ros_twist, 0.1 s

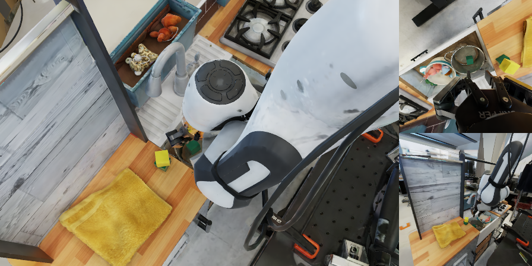R 587 71 177, 17 -4 -98, 43 90 4, 43. Camera 401 295 948, 22 -28 -93, -79 -61 0

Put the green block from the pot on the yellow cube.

twist: {linear: {x: -0.010, y: -0.028, z: -0.046}, angular: {x: 0.02, y: -0.05, z: 0.18}}
gripper: {position: 0.044}
